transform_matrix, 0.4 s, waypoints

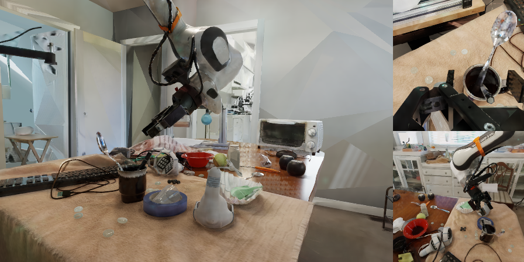R 460 110 181, -73 21 -65, 31 95 -5, 64. Camera 176 -395 244, 67 74 -9, 75 -67 3
matrix: -0.602 0.315 -0.734 0.460 0.243 0.948 0.207 0.110 0.761 -0.053 -0.647 0.181; gripper: 0.064

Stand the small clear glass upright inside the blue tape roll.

matrix: -0.575 -0.232 -0.784 0.517 -0.126 0.973 -0.195 0.072 0.808 -0.013 -0.589 0.092; gripper: 0.063
